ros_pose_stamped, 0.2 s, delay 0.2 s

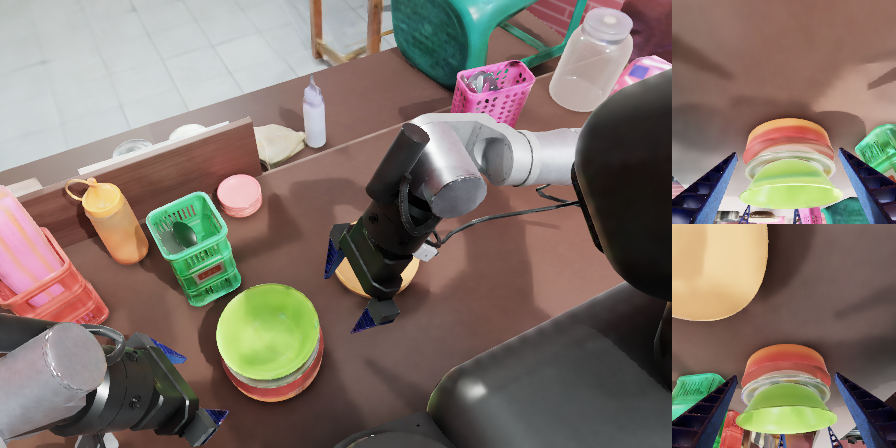R 333 79 90, 2 37 -93, -100 4 0, 99. L 303 314 88, 11 -36 -92, 96 30 0, 100. Camera 25 242 783, 52 -26 -81, -44 -90 0
right_pose: {position: {x: 0.3334, y: 0.0785, z: 0.0899}, orientation: {x: -0.680, y: 0.708, z: 0.132, w: 0.138}}
right_gripper: {position: 0.0994}
left_pose: {position: {x: 0.3029, y: 0.3140, z: 0.0884}, orientation: {x: 0.582, y: 0.790, z: -0.116, w: 0.156}}
left_gripper: {position: 0.1004}

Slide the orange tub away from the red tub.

right_pose: {position: {x: 0.3259, y: 0.0750, z: 0.0849}, orientation: {x: -0.719, y: 0.674, z: 0.106, w: 0.133}}
right_gripper: {position: 0.1011}
left_pose: {position: {x: 0.3020, y: 0.3154, z: 0.0881}, orientation: {x: 0.581, y: 0.791, z: -0.116, w: 0.154}}
left_gripper: {position: 0.1013}
